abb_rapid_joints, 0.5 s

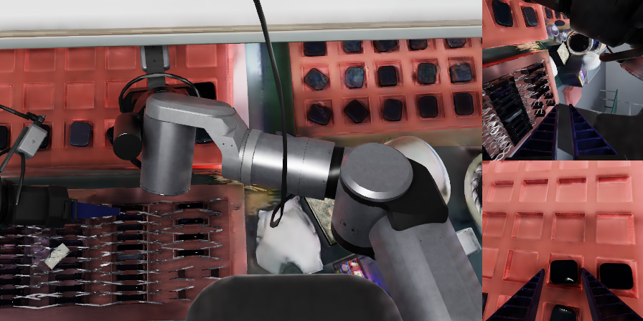R joints -79 -4 71 -65 -34 67 -10, 469 139 56, 57 17 -81, 12 -99 -12, 53. L joints 4 65 6 -112 120 76 88, 253 191 181, 5 -85 -53, -14 -53 84, 17. Camera 142 9 1062, 20 0 -98, -2 -100 0
T_ROB_R: MoveAbsJ [-78.6,-4.5,70.8,-64.9,-34.0,67.4,-10.4], vmax, fine, tool0;
T_ROB_R: g_MoveTo 53.2;
T_ROB_L: MoveAbsJ [4.2,64.6,5.8,-111.7,120.0,76.3,88.3], vmax, fine, tool0;
T_ROB_L: g_MoveTo 17.1;

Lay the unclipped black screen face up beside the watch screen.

T_ROB_R: MoveAbsJ [-78.6,-14.9,68.7,-88.2,-35.5,80.1,-4.8], vmax, fine, tool0;
T_ROB_R: g_MoveTo 53.8;
T_ROB_L: g_MoveTo 16.2;
